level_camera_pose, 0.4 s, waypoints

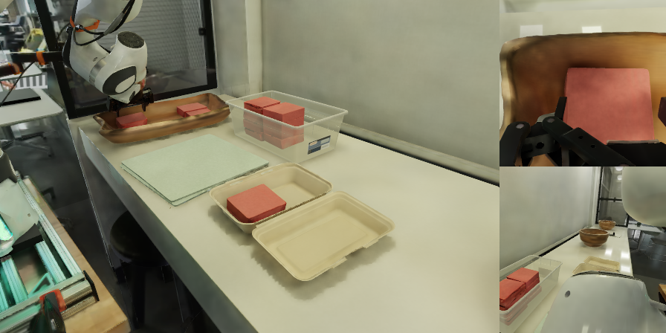R -436 346 1154, -34 76 56, 85 -1 53, 88. Camera 409, -2 45 89, 100 5 0
R391587538466576556585499553088

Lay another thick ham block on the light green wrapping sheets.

R391590539466576556586500552088
